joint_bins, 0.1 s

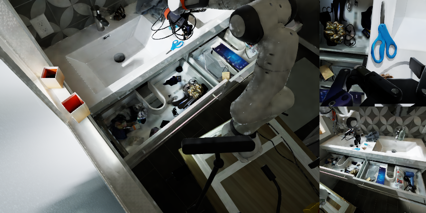R joints -10 20 7 -107 3 122 70, 610 -19 56, -7 8 -99, 96 27 -4, 82. Camera -138 545 972, 39 -23 -89, -50 -87 1

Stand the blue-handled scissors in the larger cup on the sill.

128 129 128 125 128 132 130 237
